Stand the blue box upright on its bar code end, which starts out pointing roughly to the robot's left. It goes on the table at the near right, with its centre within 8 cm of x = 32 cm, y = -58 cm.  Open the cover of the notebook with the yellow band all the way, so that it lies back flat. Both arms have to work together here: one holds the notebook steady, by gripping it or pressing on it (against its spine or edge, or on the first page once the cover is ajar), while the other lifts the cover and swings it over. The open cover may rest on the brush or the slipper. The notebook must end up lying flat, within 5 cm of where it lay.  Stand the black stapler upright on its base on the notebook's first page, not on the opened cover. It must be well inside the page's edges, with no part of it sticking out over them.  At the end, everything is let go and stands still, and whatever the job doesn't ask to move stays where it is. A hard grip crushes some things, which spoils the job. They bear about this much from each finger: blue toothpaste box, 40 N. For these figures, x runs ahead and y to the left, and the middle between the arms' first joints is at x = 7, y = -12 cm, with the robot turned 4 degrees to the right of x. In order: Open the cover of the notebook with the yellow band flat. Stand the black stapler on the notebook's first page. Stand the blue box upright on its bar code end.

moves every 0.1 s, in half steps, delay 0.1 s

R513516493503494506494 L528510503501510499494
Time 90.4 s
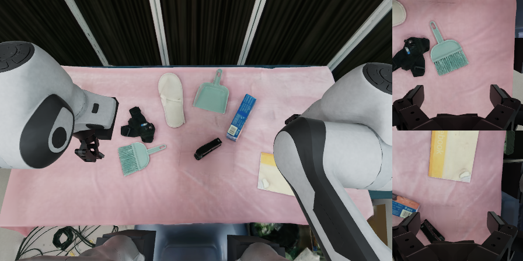C568 R561643290497600498493498400085e554556174 L436641299500600499494499400085e430556181

R525534486504490510494 L557520505503522497494
R535550479507484516500 L582528508503532497500
R541562473507482518495 L599538508503536494495
R542564469509480520495 L605546508503538494495
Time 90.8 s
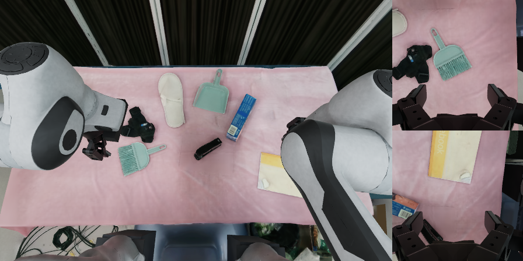C568 R565646289493600499497499400078e555557173 L442641300500600500485500401078e429556182

R542564469510480518500 L602548508501538493500
R541562470510480518494 L600548507501538493494
R541562470510480518494 L599548508501538493494
R541562470510480516500 L599548508501538493500
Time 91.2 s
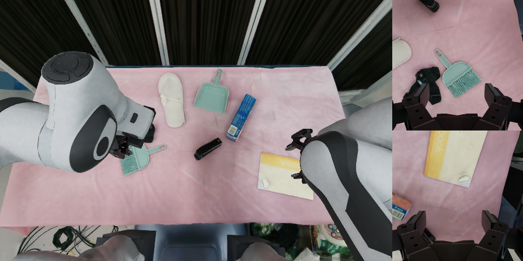C568 R571655286483599501506502400070e558557172 L457646301502600502467503406070e427554187

R541562470510480516495 L599548508500538494495
R542564472510480516495 L599546508500538494495
R545566472507480516500 L600544510500538494500
R547568473507480516494 L602542511501538493494
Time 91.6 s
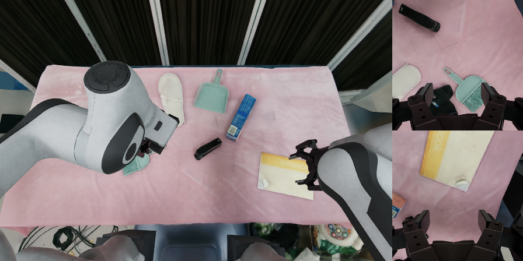C568 R576662282474596504514508401063e561557172 L470652302504600504450505414063e427551194

R548570472507480516494 L605540514501538493494
R548570472506480514500 L605540514500538494500
R545570472506478514495 L605540514500538494494
R544570473506478514495 L606542515500538494494
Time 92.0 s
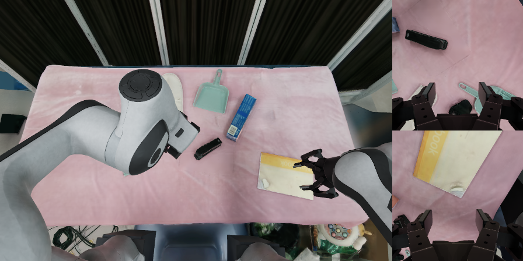C568 R583670278465593506522514403056e565556176 L484656303507600505435508425055e429550202

R541568476506478517500 L606542515500538494500
R542566480506478517494 L606542515500538494495
R545564483506480517494 L608544514499538493495
R548564483504480516500 L608544514499538493500
